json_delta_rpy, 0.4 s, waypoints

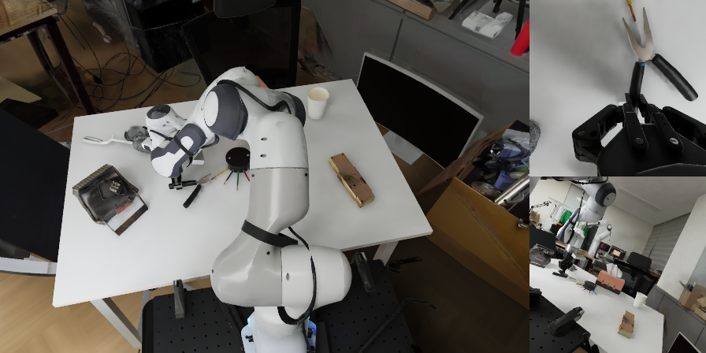R 547 294 27, 0 0 -100, -98 -17 0, 19. Camera -303 51 1146, 61 -4 -79, -7 -100 0

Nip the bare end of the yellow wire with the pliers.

{"arm": {"position": {"x": -1.9, "y": -0.8, "z": -9.9}, "rotation": {"roll": 0.0, "pitch": 0.0, "yaw": 1.3}, "grip": 0.00}}
